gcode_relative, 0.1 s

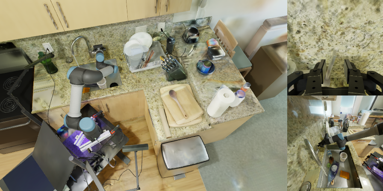R 664 564 149, 53 73 -43, 81 -58 0, 30. Camera -133 -725 1592, 39 32 -86, 64 -77 0

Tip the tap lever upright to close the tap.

G91 G1 X2.8 Y4.3 Z-1.8 A0.0 B0.0 C0.0 S30.0
